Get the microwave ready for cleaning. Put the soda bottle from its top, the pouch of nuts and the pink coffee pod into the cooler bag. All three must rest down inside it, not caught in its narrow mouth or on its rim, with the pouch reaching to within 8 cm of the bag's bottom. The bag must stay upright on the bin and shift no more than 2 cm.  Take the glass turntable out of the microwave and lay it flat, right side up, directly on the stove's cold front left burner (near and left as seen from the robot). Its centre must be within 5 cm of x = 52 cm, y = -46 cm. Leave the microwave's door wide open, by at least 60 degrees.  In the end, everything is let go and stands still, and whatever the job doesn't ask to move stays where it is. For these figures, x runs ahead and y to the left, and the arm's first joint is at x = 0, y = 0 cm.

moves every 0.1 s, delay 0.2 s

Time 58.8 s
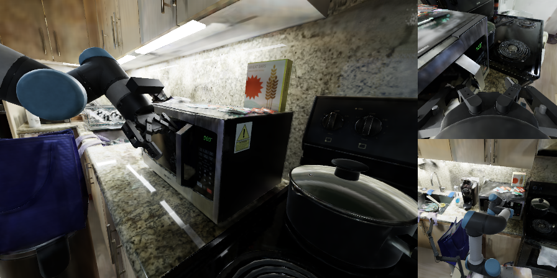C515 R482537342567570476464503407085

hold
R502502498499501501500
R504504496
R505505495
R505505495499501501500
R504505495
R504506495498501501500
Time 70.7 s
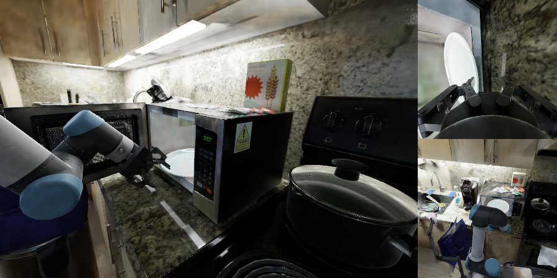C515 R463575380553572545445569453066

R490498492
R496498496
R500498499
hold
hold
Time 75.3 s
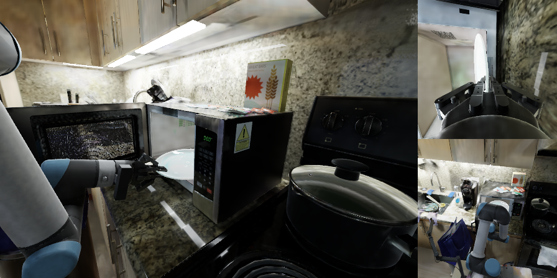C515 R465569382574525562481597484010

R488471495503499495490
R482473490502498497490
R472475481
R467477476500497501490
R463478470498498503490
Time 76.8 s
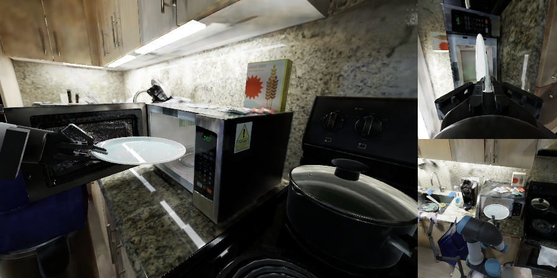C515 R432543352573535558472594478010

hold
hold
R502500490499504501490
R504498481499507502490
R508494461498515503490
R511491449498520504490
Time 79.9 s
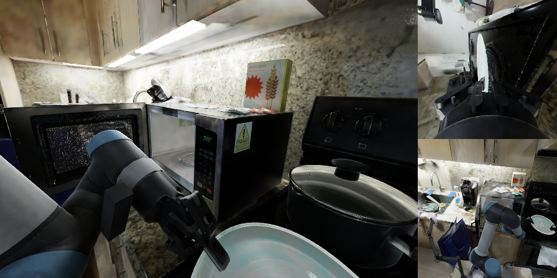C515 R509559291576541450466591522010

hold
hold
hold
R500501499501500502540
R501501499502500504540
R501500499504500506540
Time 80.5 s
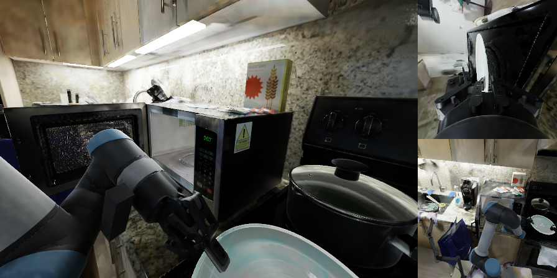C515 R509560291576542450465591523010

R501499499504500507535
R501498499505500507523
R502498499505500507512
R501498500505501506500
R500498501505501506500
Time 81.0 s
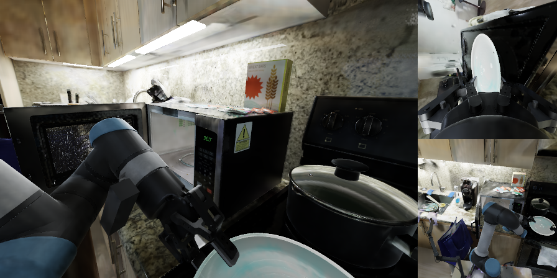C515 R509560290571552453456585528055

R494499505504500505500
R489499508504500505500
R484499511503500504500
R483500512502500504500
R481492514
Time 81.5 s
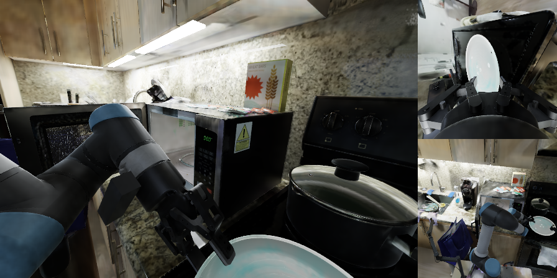C515 R506560292565562457448578534056

R479484515501500502500
R475471518
R471465520
R475468518
R480474514
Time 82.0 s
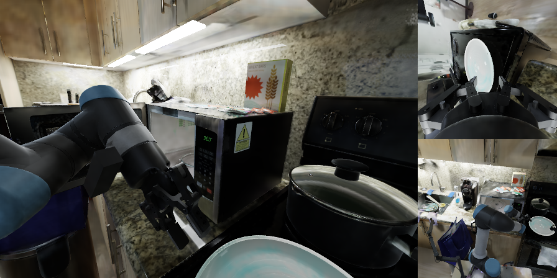C515 R497554298563565457446576536056

R491487507
R496493504
hold
hold
hold
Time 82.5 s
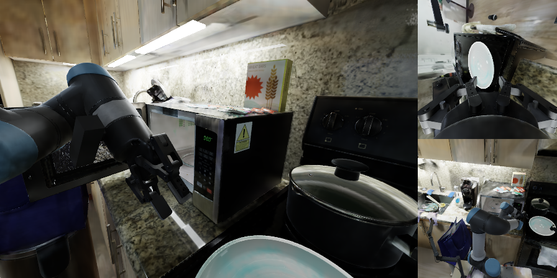C515 R491545303563565457446576536056

hold
hold
hold
hold
hold
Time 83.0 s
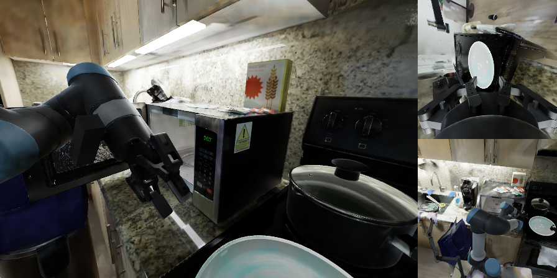C515 R491545303564564458446576536056

hold
hold
hold
hold
hold
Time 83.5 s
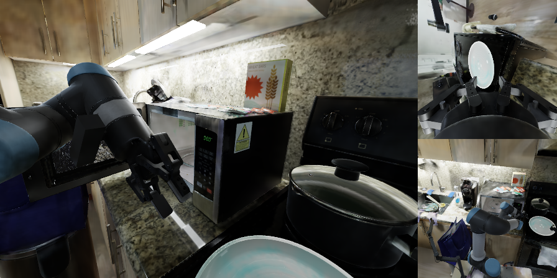C515 R491545303564564458446576536056

done
